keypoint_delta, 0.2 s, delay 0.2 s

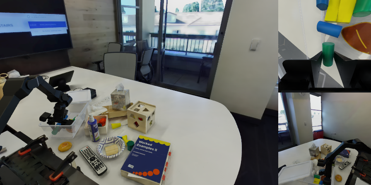R -525 596 723, -38 92 3, 92 38 0, 27. Camera 640, -1 43 90, 100 1 0

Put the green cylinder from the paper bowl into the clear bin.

R500508500505502500495498500
